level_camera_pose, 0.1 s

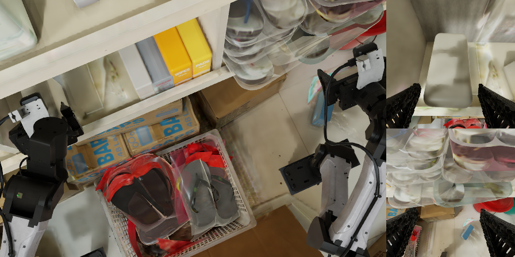R 318 908 286, -33 55 77, 92 1 39, 94. L -318 921 180, -32 63 71, 92 1 40, 85. Camera 1558, 0 99 16, 100 0 0
R580727321467555577592501539094 L421730295468563571592501540085

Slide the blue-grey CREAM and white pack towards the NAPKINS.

L423727288468563571592501540086
